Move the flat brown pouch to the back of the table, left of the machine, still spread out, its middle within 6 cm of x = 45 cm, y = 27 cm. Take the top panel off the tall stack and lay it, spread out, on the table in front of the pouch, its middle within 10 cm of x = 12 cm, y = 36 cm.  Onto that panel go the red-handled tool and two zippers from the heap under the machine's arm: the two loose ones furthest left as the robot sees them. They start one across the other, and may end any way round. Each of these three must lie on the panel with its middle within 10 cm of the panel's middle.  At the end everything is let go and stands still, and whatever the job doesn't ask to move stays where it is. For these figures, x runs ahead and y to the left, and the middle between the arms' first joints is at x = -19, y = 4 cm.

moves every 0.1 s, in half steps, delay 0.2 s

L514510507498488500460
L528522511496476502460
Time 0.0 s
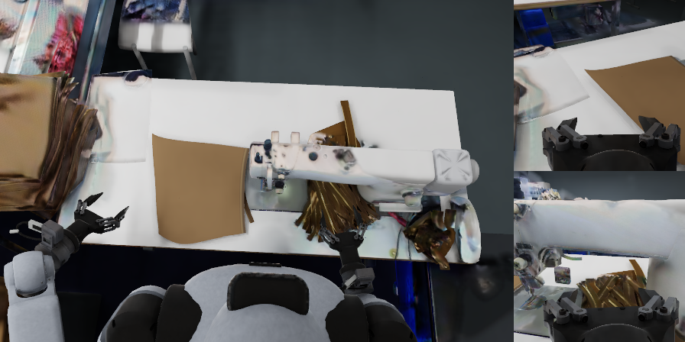C572 R556763310491525597599498510090e571711153 L397764318538559571589498454090e398714177

L557534519494464502470
L571540527494452502489
L587538532494450500500e576568505
L589534534494452498500e507532522
L575528523496466498500
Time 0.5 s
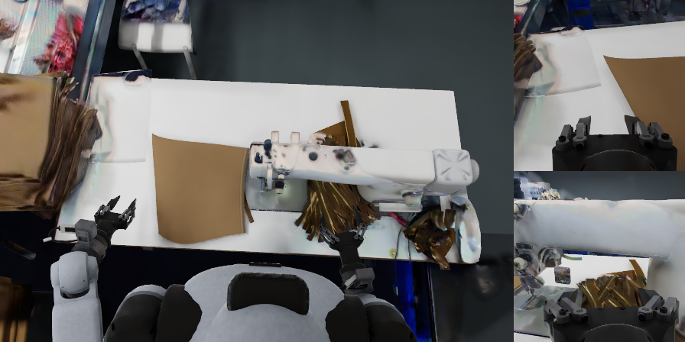C572 R556763310491525597599498510090e571711153 L403773321510564576599500488050e410724175

L560532513494472500500
L544516508496488498500e477512525
L522500505e483500511
L504496502
hold
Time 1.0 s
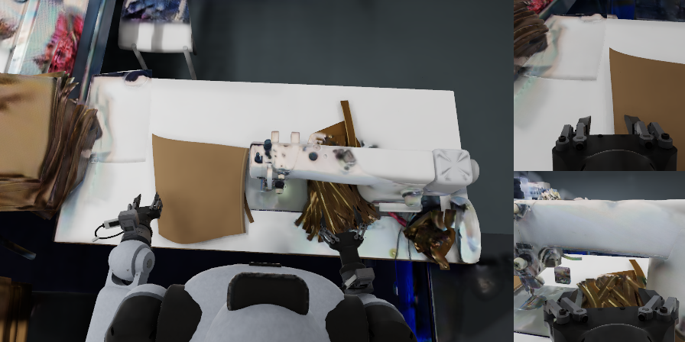C572 R556763310491525597599498510090e571711153 L414779326491567573599499513050e408729181

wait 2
L510518500500504500500
L518536499500506500500
L516554507498506500500e451482522
L511556521e440490539
L501546522
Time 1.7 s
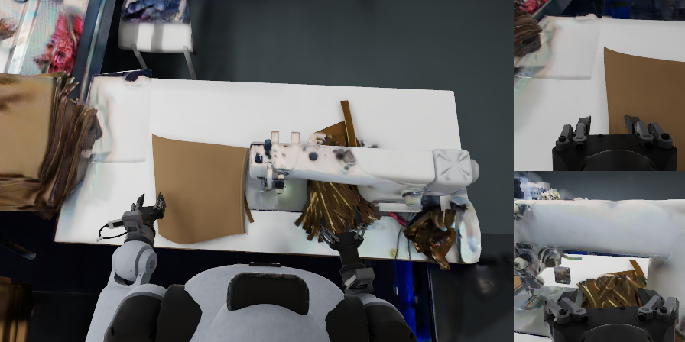C572 R556763310491525597599498510090e571711153 L417783327493566575599499511050e406728182

L499536518
L498518510500502500460e477496519
L498508502500502500460e477490511
L494510496498500502461
L496508496498498500479
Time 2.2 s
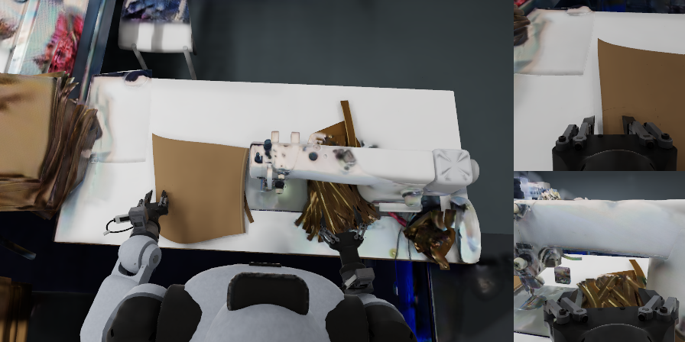C572 R556763310491525597599498510090e571711153 L418790331495566575600499508030e397728189

L498504498498498500491
L498504498498500500491
L498502498500500500491
L498490498
L498478498
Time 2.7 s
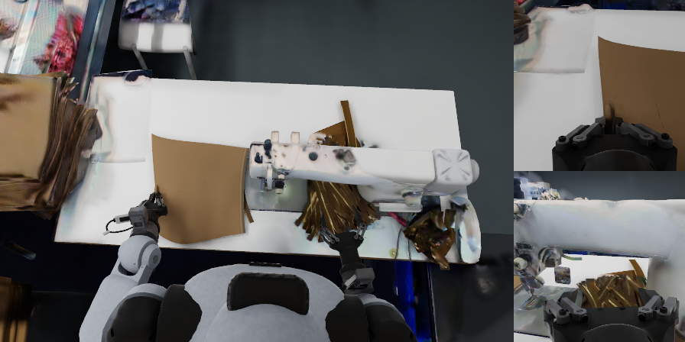C572 R556763310491525597599498510090e571711153 L418791331494567574600499509009e396727189

L500480500e476482509
L500490502e475484511
hold
hold
hold
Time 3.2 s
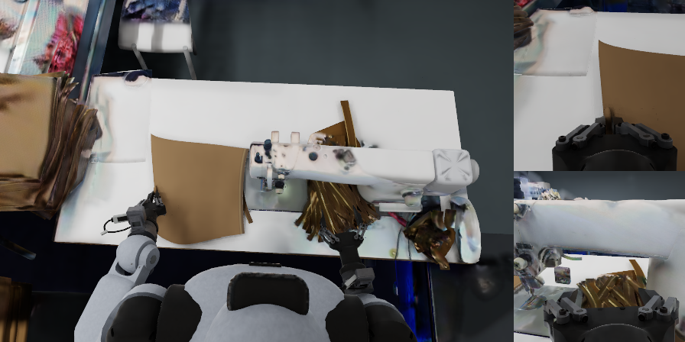C572 R556763310491525597599498510090e571711153 L417788331494567574600499509009e393725190

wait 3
L505498528
L506500556500502500491
L502496592502504500491e462532600
L501496612e455530622
L499494624502504502491
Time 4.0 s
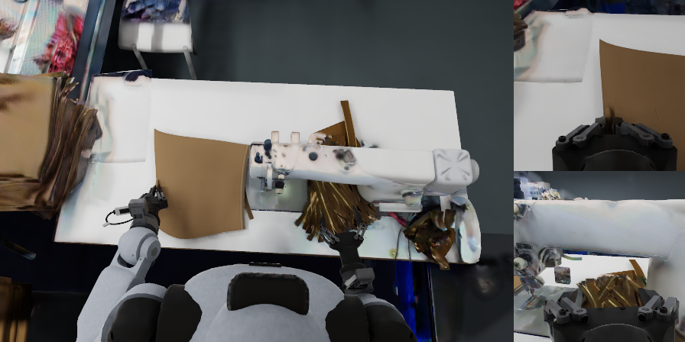C572 R556763310491525597599498510090e571711153 L419789338495567574600498508009e392730198

L502496626502506502491
L500496626
L502496626502502500491e488510628
L504498626500504498491e484496629
L494496626
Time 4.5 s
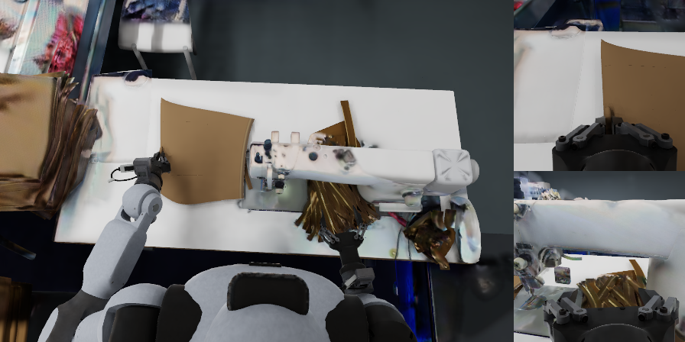C572 R556763310491525597599498510090e571711153 L420789367498567574600499504009e388738228

L499498622500504502491
L501500618e513490609
L496506590e504480584
L495512564
L497510532500500500514
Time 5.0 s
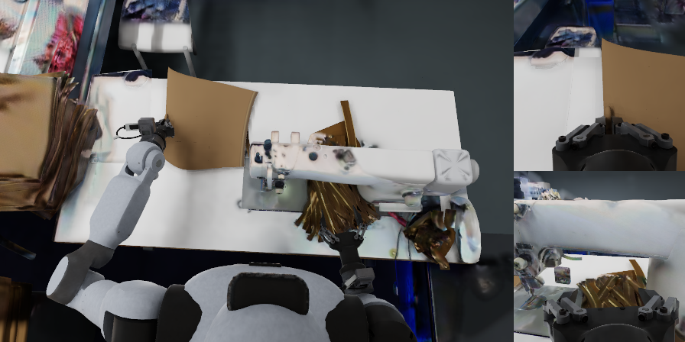C572 R556763310491525597599498510090e571711153 L422789397501567574600499500009e389738255

L497502512502500500513e498494510
L498498504502500500510
hold
hold
hold
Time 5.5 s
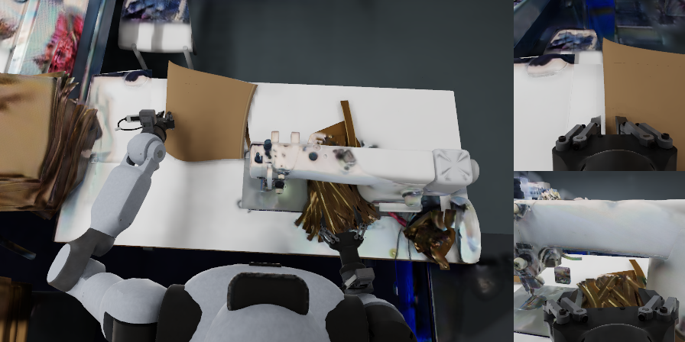C572 R556763310491525597599498510090e571711153 L421790402500567575600499500020e389736261

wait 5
L498474494
L497448488
L465418476500498504527
L440408463498498508527e429424479
L420400456499496512518e413396474
L418402454499498514505
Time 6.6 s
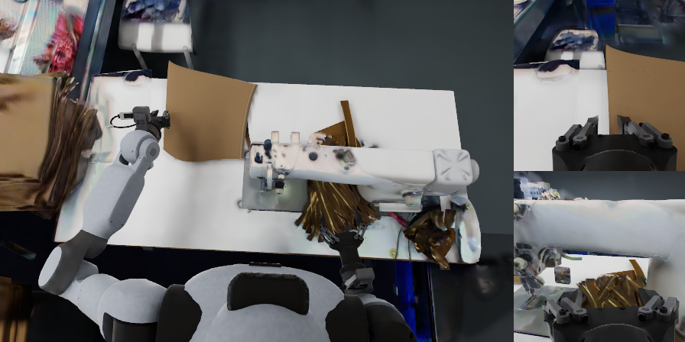C572 R556763310491525597599498510090e571711153 L417780398499568573600500501035e384730259

L422408451497498512500
L418408450498498510500e438376459
L414408452497498512500
L410412452497496512500
L408422452498498510500e472278457
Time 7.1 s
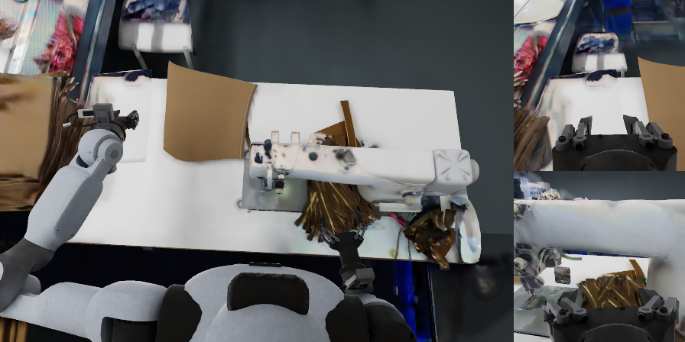C572 R556763310491525597599498510090e571711153 L396757386491570571600508504047e366700250

L400432450497498512500e505222472
L384454449497498512500
L376478445496498510500
L368496450496496506500
L370500460
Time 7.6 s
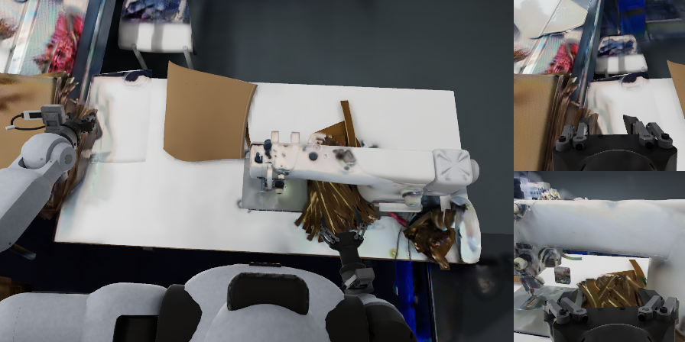C572 R556763310491525597599498510090e571711153 L372740374486570570599514505047e364650241

L397506469
L423502479
L464500492
L482496497
L498496502
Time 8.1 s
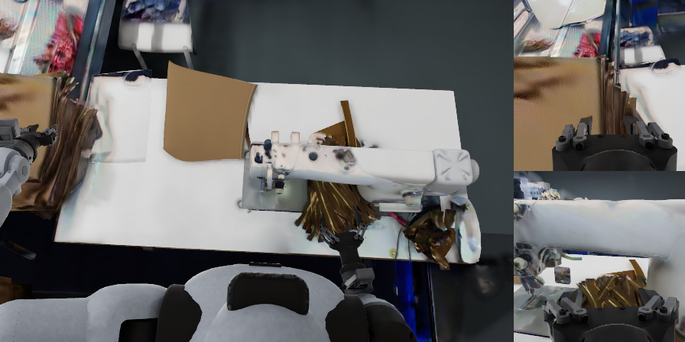C572 R556763310491525597599498510090e571711153 L348741366484571569599516506047e368639237

L498496502
L498496502
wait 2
R499510484494494500466 L493512514
R499522466486488497466 L489528528500498500500
R500530452480484497476 L487544533498496500500
R500530448480482497493e554436496 L484544539500494500500
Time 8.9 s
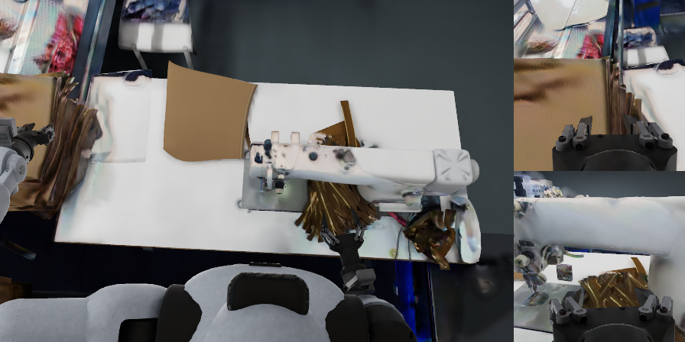C572 R556765308488528595599498513071e573709153 L346742368484571569598517506047e367641238

R502534446480482495500e554438500 L487538531
R500538446478480495500 L493532520
R502544448480482497500 L496516510500500500460
R508548452482484495500 L498508502500500500460
R512550462486488495500 L500502500500500500464
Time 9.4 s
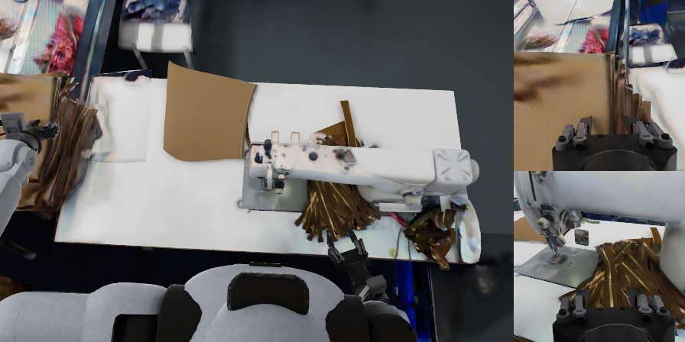C572 R555774294474545586596500529056e584695152 L343751375482571568598517509041e363655243

R511544474490492498500 L502504498500500500483
R509526488494496498500 L502504498498500500490
R504510498 L502504498498500500490
L504488500500500498491
L504476498
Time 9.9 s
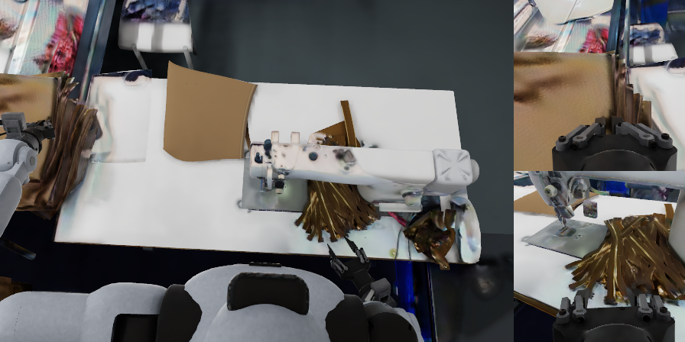C572 R557783288469553579593500536056e590692154 L343751375481571568598517509010e363655243

L504466500
L506470500
L506482500
L506492500
L504498500
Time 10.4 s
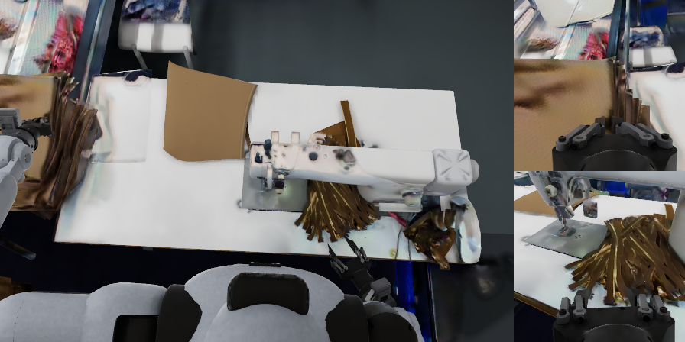C572 R557783288469553579593500537056e590692154 L344745375482571568598516509010e363652242

hold
hold
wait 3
R514508501498498500500 L526490491500512498491
R526518501494496498500 L553482482500524494491
R519528517496496498500 L583472470498538492491
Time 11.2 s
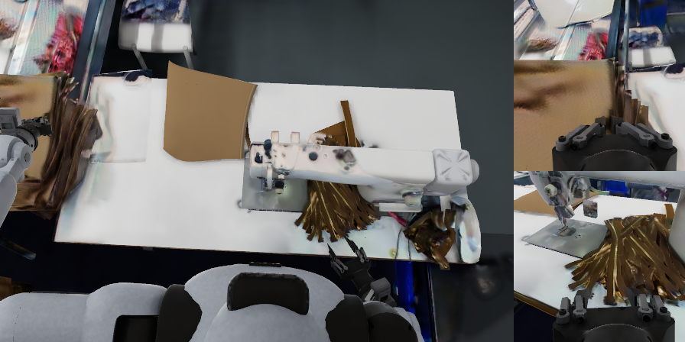C572 R557784288469553579593500537056e590693155 L345745375484571569598516507010e364650242

R503530532 L608468461496550490491
R493526526 L614472455496554490491
R493520518 L608482451496554492491
R496512508498500500460 L606492449496554494491
R498504504498500500460 L606496451496554496491
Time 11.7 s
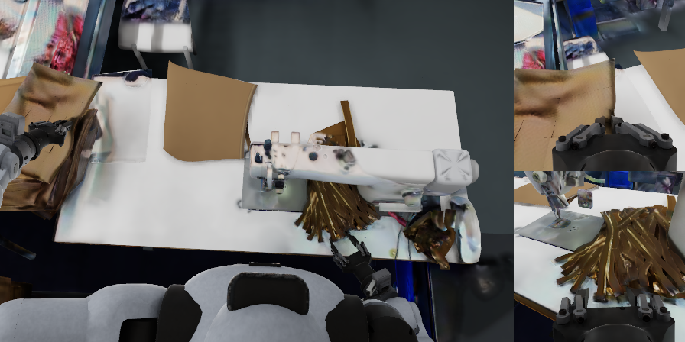C572 R560790292468555577592500539056e595700159 L371737366519572567594507467010e369638238

R498498502500500500460 L606502451496556496491
R498496502502500500474 L606504451496556496491
R498496502502500500475 L600508450498554496491
R498498500500500500475 L596508448498556496491
R502480490500500500475 L591512442498556498491
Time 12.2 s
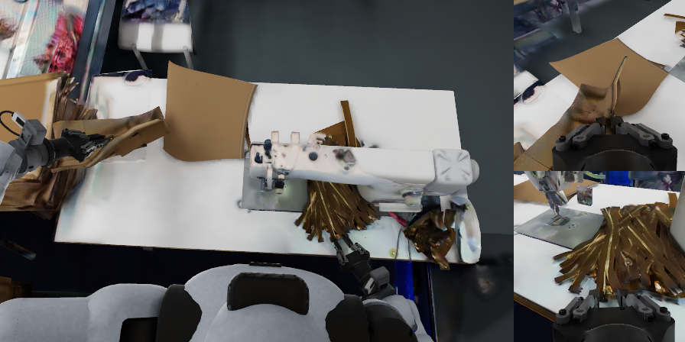C572 R559791293468556576592500539025e595701159 L400737352552572546565501424010e369637239

R507462480 L583512442500556498491
R507472486 L575524431500556498491
R502490496 L571532425500554498491
L556552412498544500491
L546570406498534498491
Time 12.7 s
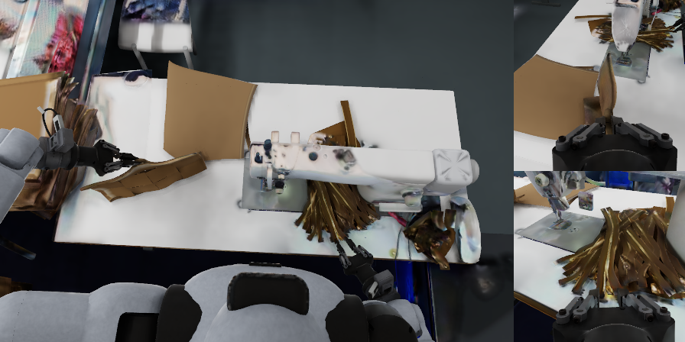C572 R560787290468556576592500539025e594696157 L422741335568572513518500402009e366645244

L526586403498518498491
L514592407498506498491
L504594406
L502592406
L502592406
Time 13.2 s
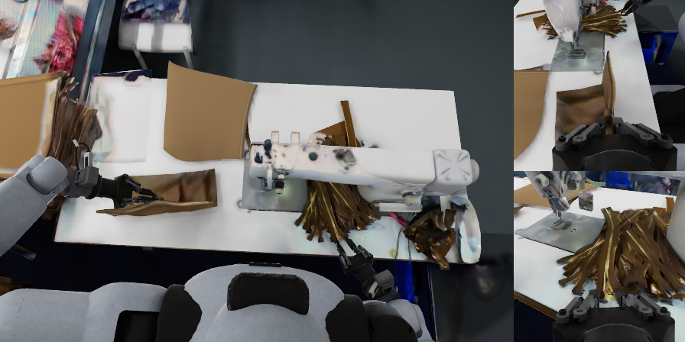C572 R560787290468556576592500539025e594696157 L429760313570572499498501400009e365647245

L502592408
L503580422
L503570436
L496562452
L492574448494500506491
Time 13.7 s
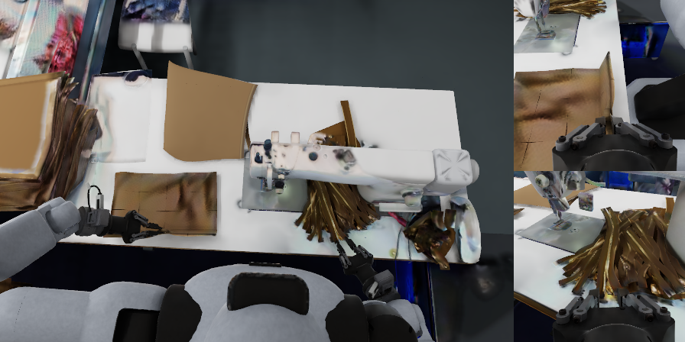C572 R560787290468556576592500539025e594696157 L430780295571571500498502400009e364650246

L492572454492502506491
L492570458490502506491
L492570460490502506491
L492570462490500506491
L491568472494500506491
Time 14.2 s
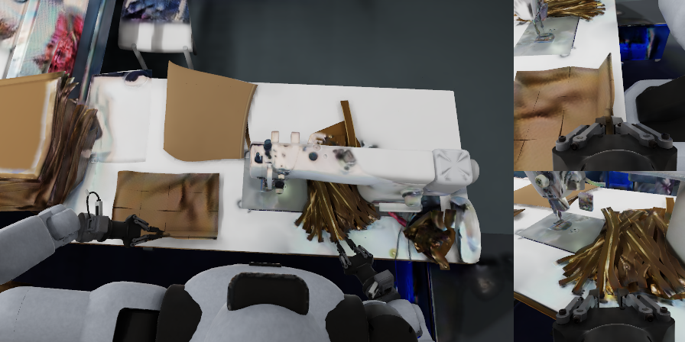C572 R560787290468556576592500539025e594696157 L430781292572570501498503400009e364650246

L502524496
L496502502
hold
hold
hold
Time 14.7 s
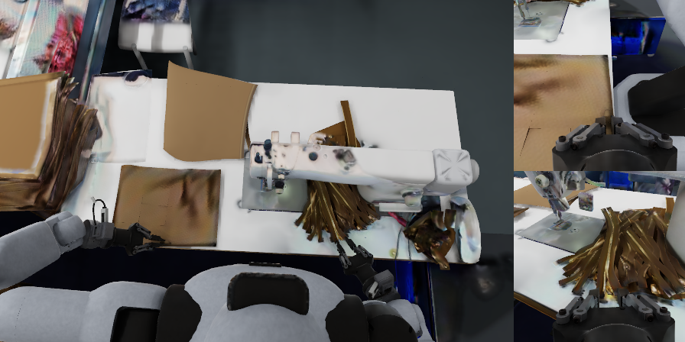C572 R560787290468556576592500539025e595695158 L429790287570572498497499400009e363656247

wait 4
R515496483500488500490 L500500500500500500514
R528494465500478500490 L500500500500500500513
R546502454498468496490 L500500500500500500511
R544500450498460498490
R538502458498454496490 L496470504500498500524
R526504465498452496490 L492440508500498500523
R484500495500450498490 L475432533500496498516
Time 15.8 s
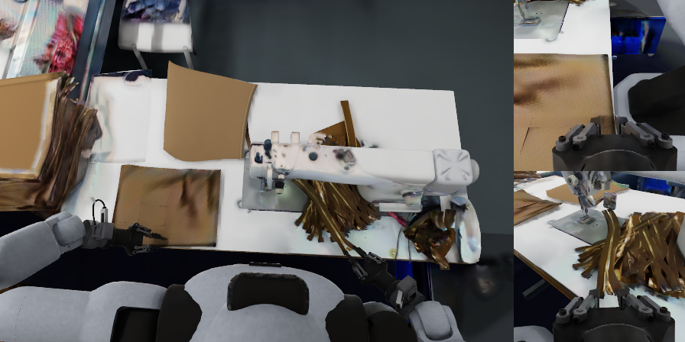C572 R565784281447555565578501563025e605687163 L429789288570572498498499400025e363655247

R447498518500450498490 L462436554500492494500
R406492536500456500490 L447442574502490494500
R388494541500464500490 L443444576502490496500e497502480
R374492537502470500490 L451454566502490496500e493512476
R373494528500476500490 L461462558502492496500
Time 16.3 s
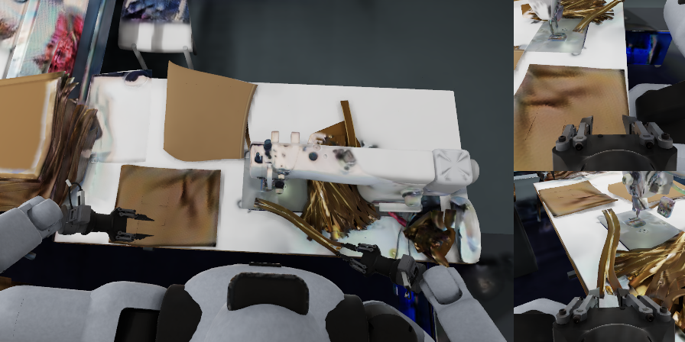C572 R553783283426556537545501589025e623689184 L421773298573568501504498400044e366645247

R369494520500480500490 L479482529
R371496518500480500490 L493492516
R369494520500480500490
R365488530502484504490 Le495512484
R367488528504486504490 Le493516480
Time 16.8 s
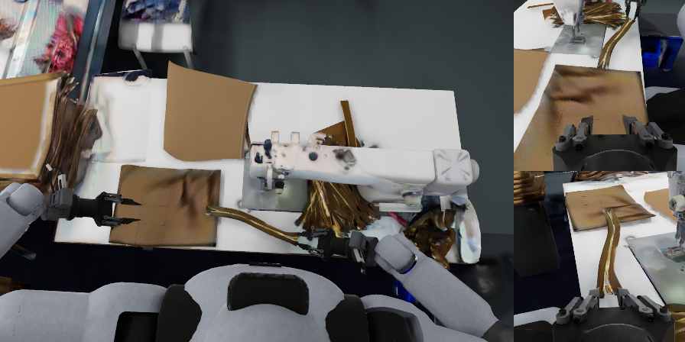C572 R522783289421557522527501596025e632702210 L414767307574567505508499400044e365647244

R371494524502486502490
R371498522500488500490
R373502522502490500490
R371504516502490502490
R373508514500492500490
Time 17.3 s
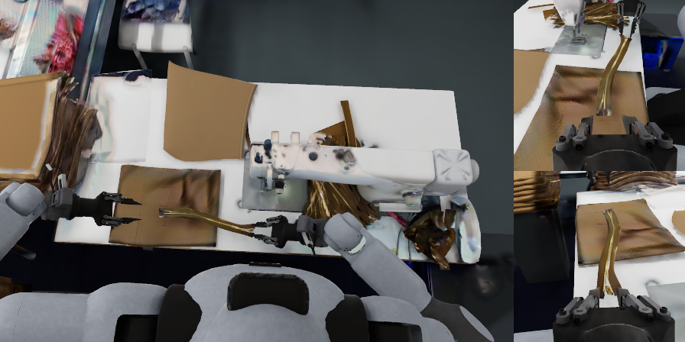C572 R488782295418556513516500599025e613738222 L415766307574567505508499400044e364649242

R389518513498494500490 Le495514484
R407526510498494500490 Le495514484
R446540508
R474542505
R494530504500502498521
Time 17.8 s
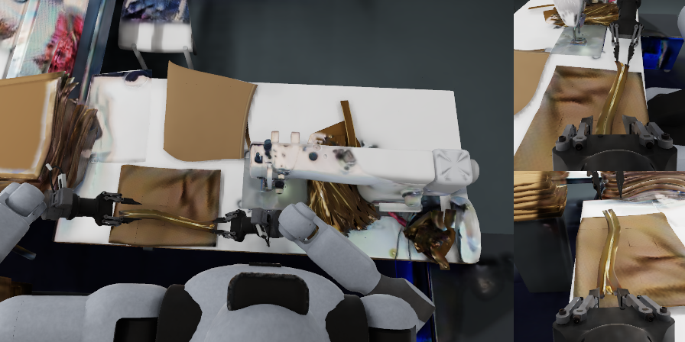C572 R460785298417555507509500600025e593754237 L415766307574567505508499400044e364650240

R498514500500502498521
R500506500500500498517
R500504500500500500505
hold
R502506500
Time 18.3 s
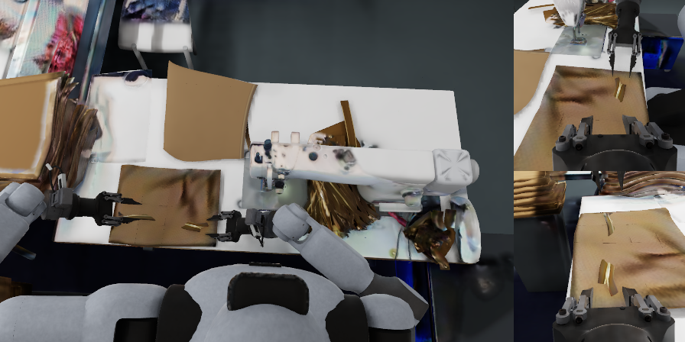C572 R458789299417556508509500600044e590755237 L415766307574567505508499400044e364650240

R502504502
hold
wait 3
R512476499 L526506505
R524452499 L554514508500500496500
R566442495500508496489 L597518514502502492500
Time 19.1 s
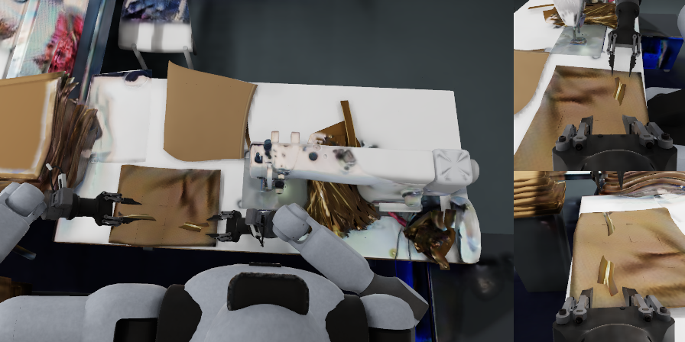C572 R458789299417556508510501600045e591754236 L415767307574567505508499400044e363652240

R602448492500516494489 L621526519502504492500
R623460487500518494492 L637524516500504494500
R627466488500518492500 L635522516
R629474490500514492500 L636512508502498498500
R629478490500510492500 L634510502502496500500
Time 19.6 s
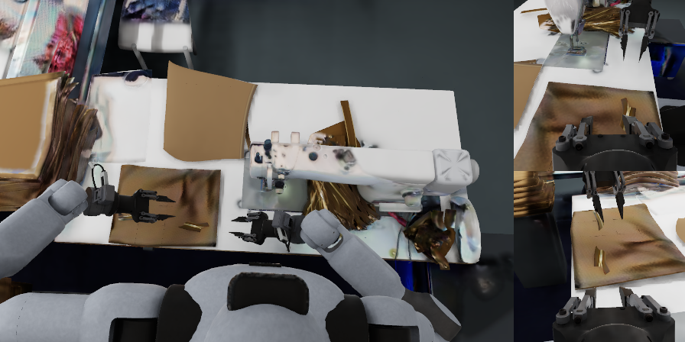C572 R481779297421560516521501598034e606744226 L441774311576565504507498400044e361665242

R632488492500508492500 L630506492500494506500
R633490490498506492500e582364454 L630502492500492508500
R634496492498506490500e576350465 L629496486500492510500
R636500494499506488500 L627494482499490512500
R636504494499508488500 L623492479499486514500e541644522
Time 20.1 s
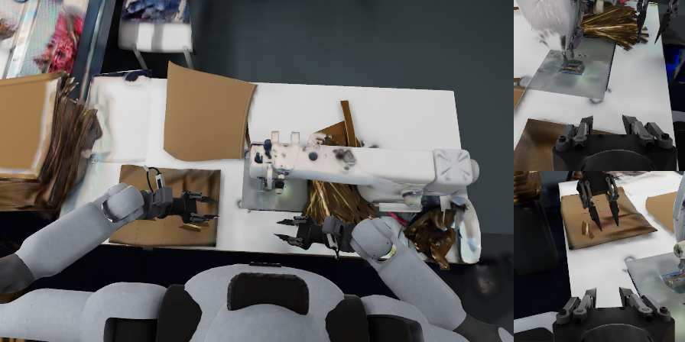C572 R515774295427564522529500596034e625718209 L472779311570571509515498401044e362686247

R638506496501510486500 L619494477497482514500e542578594
R638506494501514482500 L611492479493476514500
R640504502505520480500 L597506478491472524500e583430754
R638502504507522480500 L581516474489464534500e615448753
R638504504507524478500 L557526470488464542500e642480726
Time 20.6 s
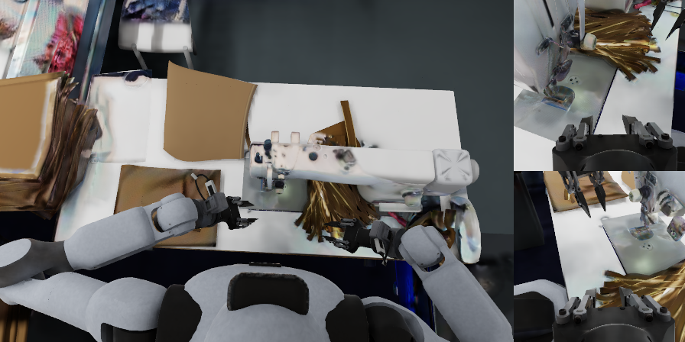C572 R549775294437573528537495593034e628696193 L501777309563576517531496405044e371705264

R638506504507526476500 L539528470488462546500e658502691
R636506502509526474500 L537524472488462544500e671514664
R634506502509526474500 L541516472488462536500e676518636
R632506504509528476500 L547510478491462528500e672516606
R618512503507524478500 L553504486493464516500e645514566
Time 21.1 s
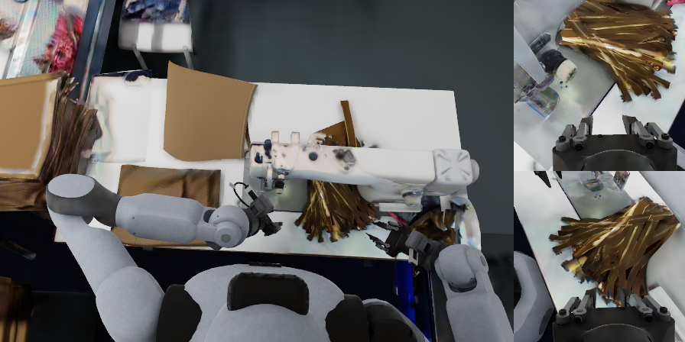C572 R584776295462581545553479582034e615696174 L515780305540588524559495419044e396706300

R604518503507522480500e485496483 L552506494494464510500
R578522503505518484500 L552506492494462506500
R558526499503512488500 L552506490494460504500e622450543
R526516499502506496500 L540504494496468506500e606432541
R506506498 L532502507500476506500
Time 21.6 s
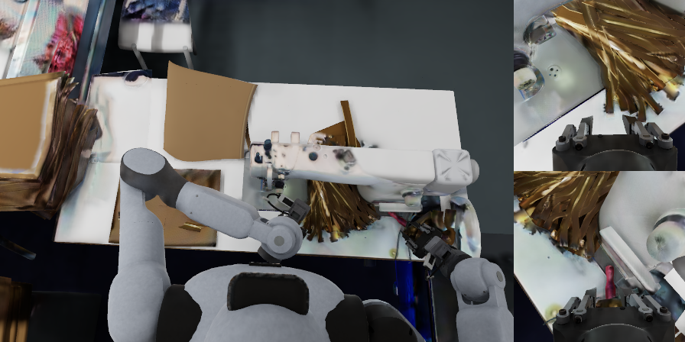C572 R611780297486582556563463569034e610696169 L528781300520594526583498445044e431708316

L516504505500486502500
L504502504e514484505
Le506484504
hold
hold
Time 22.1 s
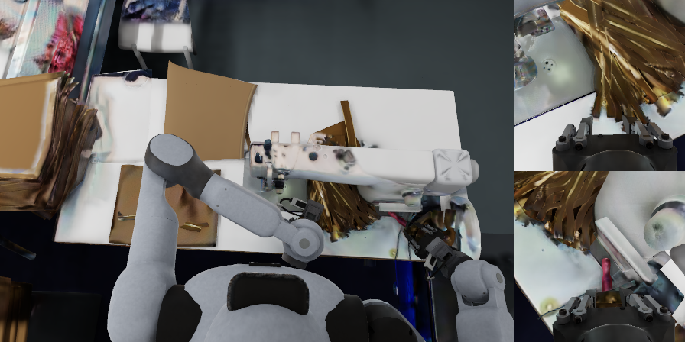C572 R613782297488582556564462567034e609697169 L534782299514595528590499457044e446700321

hold
R500512510 L502516506
R497524518 L503530514
R497534524 L503542520e512478507
R497538526 L503546524500500502500e514472507
R497534520 L499534524
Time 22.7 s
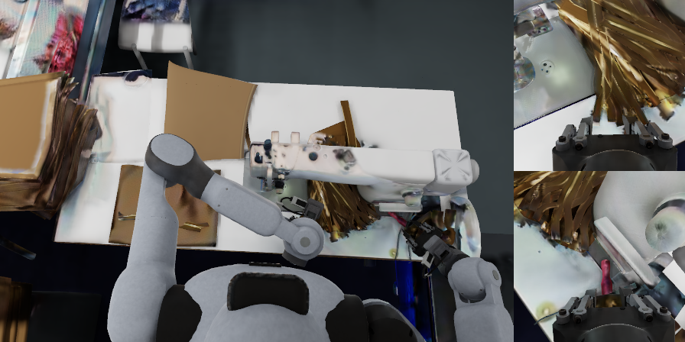C572 R612785299488581557564462567034e611698171 L535786301515595527590498457044e446699321

R500526510 L497528514
R502514504498500498466 L500514504500502500460
R502504502498500498466 L500506502500502500460e504492502
R500500502500500500478 L496504502502500502467e504492502
R498500500500498500486 L496502504502498502475
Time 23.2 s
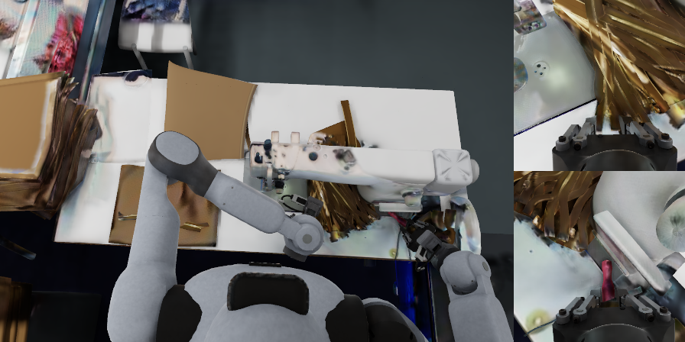C572 R612791303489582556564463567019e615700175 L535792304515595527590499456029e448697322

R500500500500498500486 L496502504500498500475
R502500498500500500486 L498502504500500500475
R494496500504494504490 L494488496
R488490499510488510490 L490474490
R488490497509484512490 L498478490
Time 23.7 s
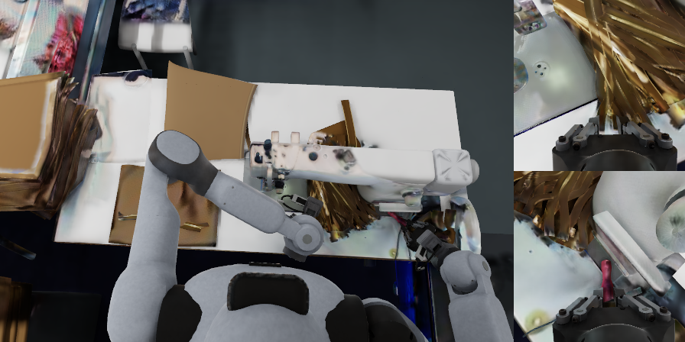C572 R611791303487581557563462568015e615700176 L535792304514595528590499457025e448696322

R488490497509480512490 L504488496e510470506
R484490499509478514490 L502494498e512468507
R482490501509478514490 L502494502
R478490503507480512490
R474492501507480512490 L502498498
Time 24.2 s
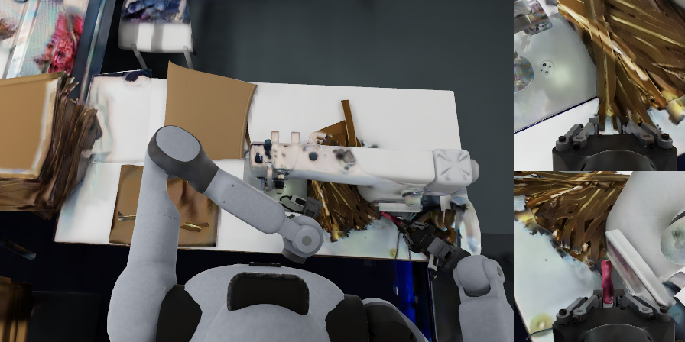C572 R606787303467573560555463575015e615700176 L534789303514595528590500457025e449692323

R476492501507480512490
R480496501503484512490
R490498502502492506490 Le506486502
Le506486502
hold
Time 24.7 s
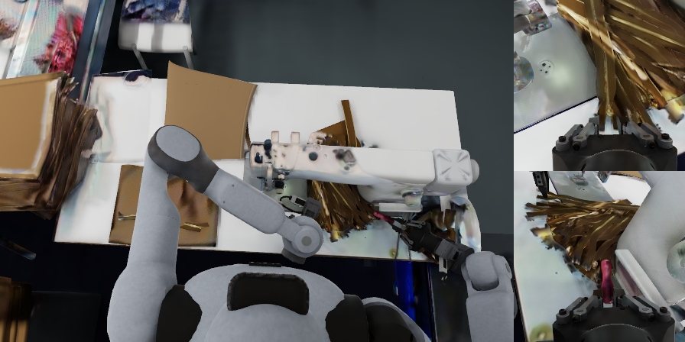C572 R599785303450565557546464581015e618701180 L534789303514595528590499457025e449691323

hold
hold
R472496495494496498490 L480490489500510500490
R446492492488492495490 L461478478500520500490
R404478490482484493490 L437480483500532500490
R381474485476480489490 L424486491500538500490
